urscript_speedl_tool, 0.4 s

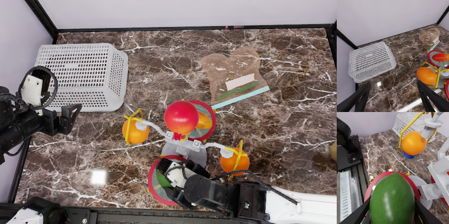R -43 709 127, -68 60 41, 51 -1 86, 63. L -306 559 288, 31 59 74, 92 0 -39, 93. Camera 850, -7 91 41, 100 7 0

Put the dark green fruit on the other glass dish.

speedl(in_tool([-0.002, 0.000, 0.000, 0.00, 0.00, 0.00]), a=5) # right
rq_move(129) # right
speedl(in_tool([0.000, 0.000, 0.000, 0.00, 0.00, 0.00]), a=5) # left
rq_move(4) # left
